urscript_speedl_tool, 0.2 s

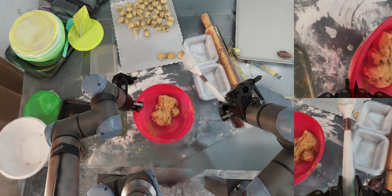R 213 772 202, -28 86 42, 83 0 55, 22. L -120 897 210, 31 95 -3, 94 -31 -10, 7. Camera 1013, -8 96 28, 100 8 0

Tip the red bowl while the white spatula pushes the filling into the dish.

speedl(in_tool([0.000, 0.000, 0.000, 0.00, 0.00, 0.00]), a=5) # right
rq_move(255) # right
speedl(in_tool([0.000, 0.000, 0.000, 0.00, 0.00, 0.00]), a=5) # left
rq_move(255) # left
